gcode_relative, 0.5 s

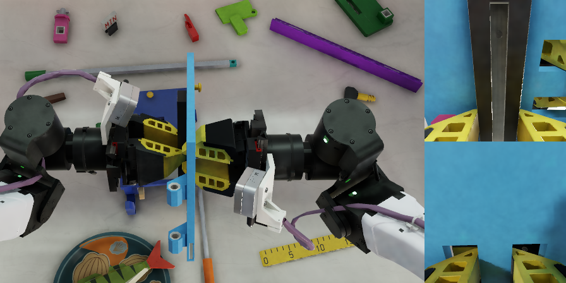R 246 -3 261, 0 100 -1, 50 0 86, 21. L 280 15 210, 0 -100 0, -86 0 50, 28. Camera 3 2 859, 40 -5 -91, -3 -100 4

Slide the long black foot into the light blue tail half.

T1 G91 G1 X0.3 Y-0.8 Z-0.4 A-0.1 B0.1 C0.0 S0.0
T2 G91 G1 X0.0 Y0.0 Z0.3 A-0.3 B0.0 C0.0 S40.4
